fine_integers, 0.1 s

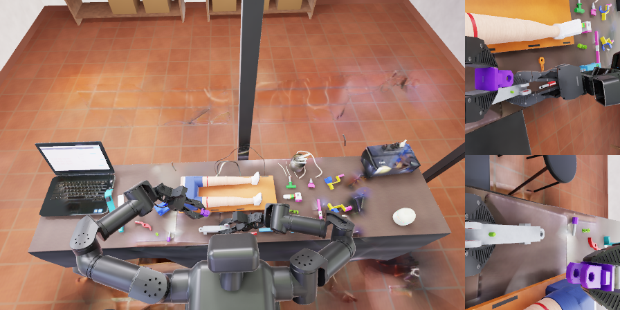R 296 41 28, 0 76 -65, 100 0 -1, 26. L 348 134 142, -16 -71 -68, -97 22 -1, 30. Camera -82 -1 1339, 53 -2 -84, -4 -100 0
29582,4079,2850,-17083,-17006,-7815,2596,34820,13447,14218,15063,-18974,6633,2996

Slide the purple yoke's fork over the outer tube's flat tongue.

29571,4087,2853,-17081,-17009,-7803,1526,35233,19689,12693,15837,-17846,7652,1768
